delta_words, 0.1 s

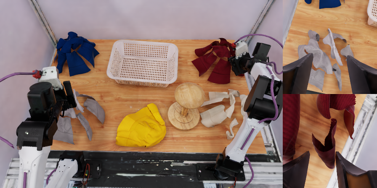R 488 878 680, -11 67 74, 87 -30 39, 46. L -307 670 392, -14 46 88, 99 1 16, 60. Camera 951, -2 86 51, 100 2 0

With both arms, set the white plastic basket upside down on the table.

R right 3 up 46 near 13 tipaway 2 tipright 1 open 1 L right 0 tipaway 0
